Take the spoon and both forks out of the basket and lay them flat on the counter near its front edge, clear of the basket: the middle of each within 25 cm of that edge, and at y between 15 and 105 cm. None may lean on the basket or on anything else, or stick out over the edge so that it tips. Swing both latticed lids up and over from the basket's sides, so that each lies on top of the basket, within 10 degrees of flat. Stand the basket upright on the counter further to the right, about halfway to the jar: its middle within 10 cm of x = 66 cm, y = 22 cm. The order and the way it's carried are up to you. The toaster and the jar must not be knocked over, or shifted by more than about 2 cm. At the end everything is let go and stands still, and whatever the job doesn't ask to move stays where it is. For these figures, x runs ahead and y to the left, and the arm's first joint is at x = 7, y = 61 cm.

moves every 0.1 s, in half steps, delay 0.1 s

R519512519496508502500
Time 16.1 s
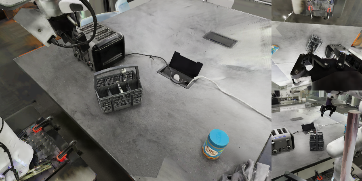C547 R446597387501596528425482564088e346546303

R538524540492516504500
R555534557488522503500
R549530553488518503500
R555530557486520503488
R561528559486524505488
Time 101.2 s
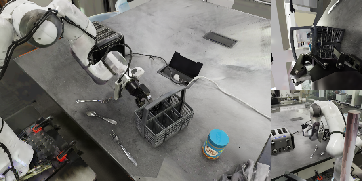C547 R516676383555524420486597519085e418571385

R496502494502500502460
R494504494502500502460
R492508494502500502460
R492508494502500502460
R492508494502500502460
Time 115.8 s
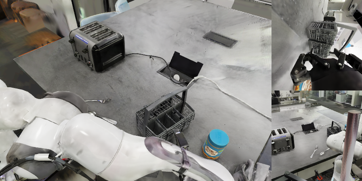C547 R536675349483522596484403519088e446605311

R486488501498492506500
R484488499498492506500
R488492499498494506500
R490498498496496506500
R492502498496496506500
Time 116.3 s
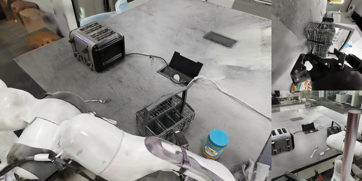C547 R535673350481520596485403518088e446605311

R492506498496496504500
R494506498
R498506500
R500504500
hold
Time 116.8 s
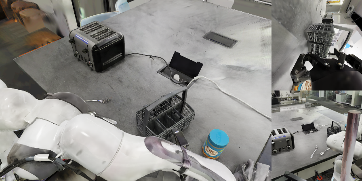C547 R534673349479521595486403519088e446606311

hold
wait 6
R495504516
R493508530
R493510530
R492512534
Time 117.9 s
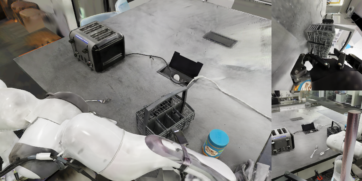C547 R534674351477522595486403519088e446606312

R495512530
R495510526
R495506524
R497504522500504496500
R497500524500504494500
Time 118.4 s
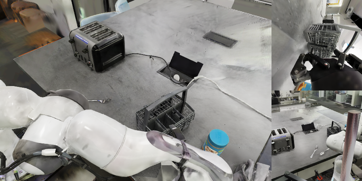C547 R533677356476522595488403519088e447606314

R497496518500504494500
R497496520500504494500
R497494522500506494500
R497494520500506494500
R497494516500506494500
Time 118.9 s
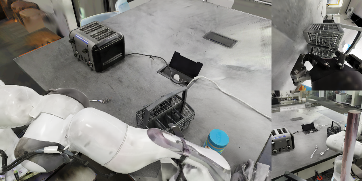C547 R532678358475522594488403519088e447605315

R497494512500506494500
R498492510502506494500
R494492508
R490496509504504502460
R486506507504502504460
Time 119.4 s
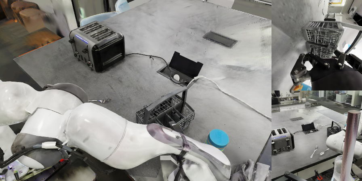C547 R534676359478524595484404521086e447602315

R486512505504502506460
R490512503504500504460
R494508502502500504460
R496508500500498502460
R496508498500498502460
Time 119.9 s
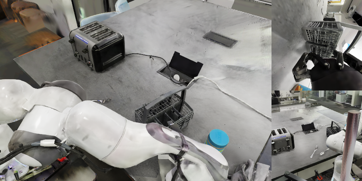C547 R533676360479522595485403519074e446598316

R496508498
R496508498
R496508498
R496508498
R498508498
R498508498
R498508498
R498508498
R498508498
R498508498
R498508498
R498508498
R500512494484498491490
R505514488471498483490
R509516482457498472490
R513516477448500465490
R513516473442500461490
R513514471440500459490
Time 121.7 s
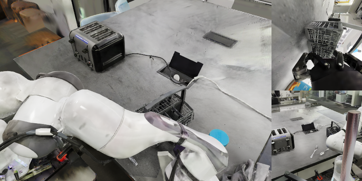C547 R534676359481536591476408532074e445591318

R511512471440500459490
R510510468440500459490
R503510474455500470490
R497510478469500478490
R493510482483500487514
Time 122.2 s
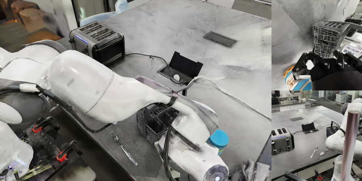C547 R537676356492565576459429557076e439575327

R493510484488498491512
R495510484490498494512
R497508486490498494509
R502494492494498496500
R504488494
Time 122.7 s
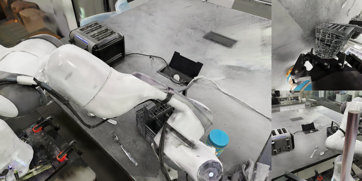C547 R536679354493568573457432560088e438573329

R504488496
R504488500
R502492502
R502494504
R500496504
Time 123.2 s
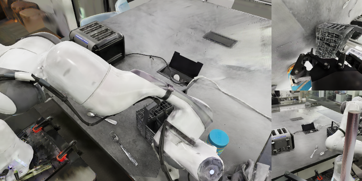C547 R536678353494570572456434561088e438572329

R502492502515500511500
R504488498527500519500
R512484493541502528500
R525488487546504532500
R535496486550506533500
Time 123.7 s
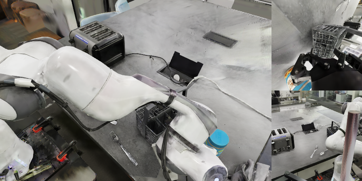C547 R533674353486559579463423551088e440578325

R537504488552504533500
R536506492552504533500
R536508492552502535500
R519506513541502526500
R502504530531502518500
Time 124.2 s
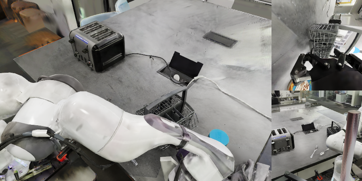C547 R535675352479532592481406528088e445596316

R498486536521502511500
R500462536517502511500
R521448515515502511500
R538444496515502511500
R543438474516502509500
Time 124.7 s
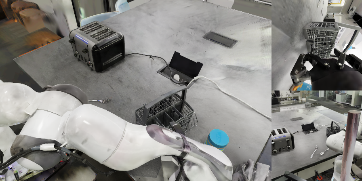C547 R534674358477524594485403521088e447603314

R544438458516502509500
R536436454516502507500
R530434451514502505500
R522430459510502502500
R516426465508502502500
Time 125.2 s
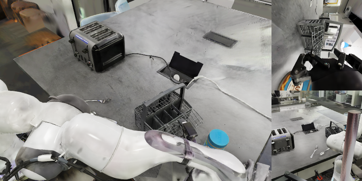C547 R540662352477520595488402517088e447610312

R501420480508502502500
R488414491508502504500
R475412511508502504500
R465412528508502506500
R454428546508502504500
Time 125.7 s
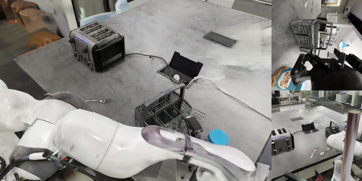C547 R540650351476519595488402517088e446604311

R447446559506504502500
R445478567504506500495
R445502567502506498495
R454522548494506494477
R465534526485506487481
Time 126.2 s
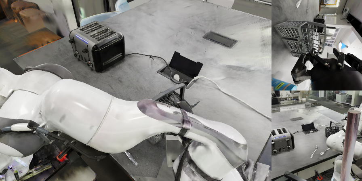C547 R532645363476519595488402517081e441584316

R476540509477504483464
R480542499471504479474
R484544497467502476464
R484544497465502474473
R486532499475500481482
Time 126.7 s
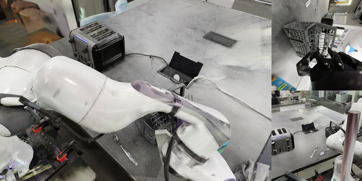C547 R530653364481538590476409533034e437574321

R486528499477500483476
R488528497477500483484
R492530496477502483485
R492526498481502485495
R492522500481500485500
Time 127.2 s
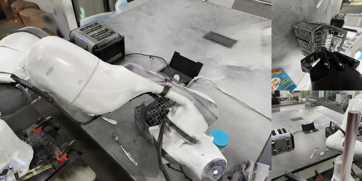C547 R528659365486553584467418546009e433566326

R492520498479500485500
R494518498477500485500
R494518500477500483500
R494510500485500487500
R494504498490500494500
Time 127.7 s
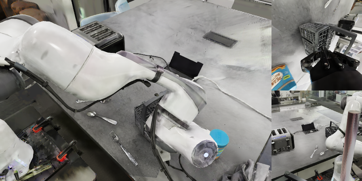C547 R528662365490563577460427555010e430562329

R494504496
R498504492
R500504494
R502504494
R502504496
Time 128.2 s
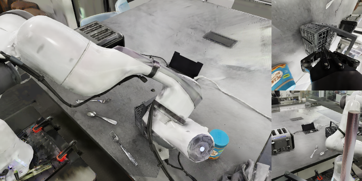C547 R527662365492565575459429557010e428560331

R500504498
hold
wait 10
R505484486500500500512
R509464472500500500512
R514444461500500500526
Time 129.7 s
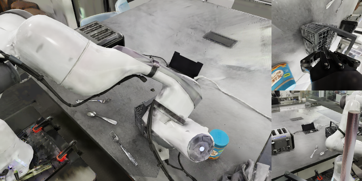C547 R528661364492566575459430558021e428559330

R518430453502500500517
R518416455504500502533
R520408457506498504525
R518406457506500506533
R520406459506500506524
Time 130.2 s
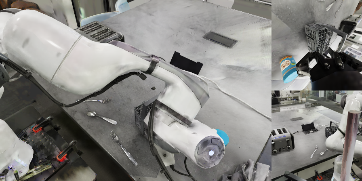C547 R530653355494568574457432559052e426558329

R518408459506500506532
R518410459506500506523
R513430471504500506515
R509450484504500506506
R504466496504498508500
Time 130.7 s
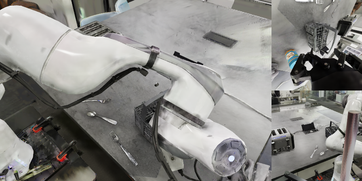C547 R533641348495567574457432559088e426558326

R500476502506498508500
R502478502506498508500
R504478502506500506500
R506482498504500504500
R508490498
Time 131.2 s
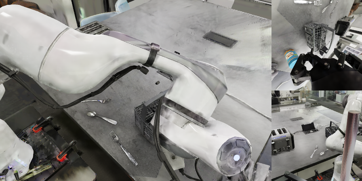C547 R533638347493566574458430558088e426558326

R506496500
R504502500
R502502502
hold
hold
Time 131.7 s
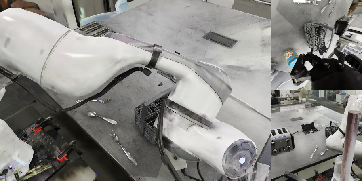C547 R534638347492565575459429557088e427559325

hold
hold
hold
hold
hold
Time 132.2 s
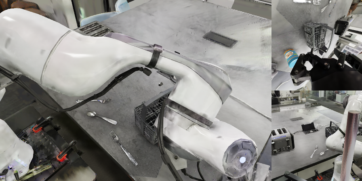C547 R534638347492565575459429557088e427559325

hold
hold
hold
hold
hold
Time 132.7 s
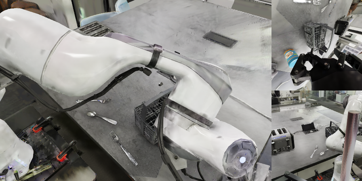C547 R534638347492565575459429557088e427559325

hold
hold
hold
hold
hold
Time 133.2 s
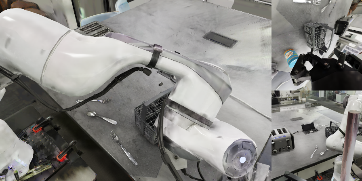C547 R534638347492565575459429557088e427559325

done
